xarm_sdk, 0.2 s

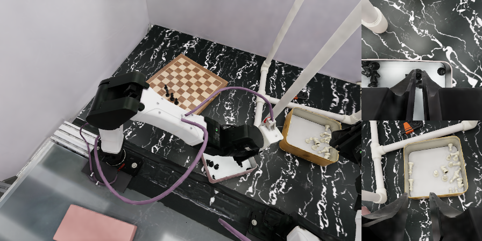R 269 -321 236, 90 -1 -43, -8 -98 -16, 30. L 192 -129 83, 51 -61 -61, -76 -65 1, 8. Camera -120 -10 712, 45 20 -87, 42 -91 1
right.set_servo_cartesian([268.7, -321.0, 236.3, -159.3, -62.9, -23.6])
right.set_gripper_position(274)
left.set_servo_cartesian([191.8, -129.0, 82.8, 179.2, -52.6, -48.7])
left.set_gripper_position(71)

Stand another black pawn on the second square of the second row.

right.set_servo_cartesian([268.7, -320.9, 236.6, -159.1, -62.9, -23.7])
right.set_gripper_position(271)
left.set_servo_cartesian([194.3, -91.0, 123.0, 179.6, -52.4, -46.2])
left.set_gripper_position(12)
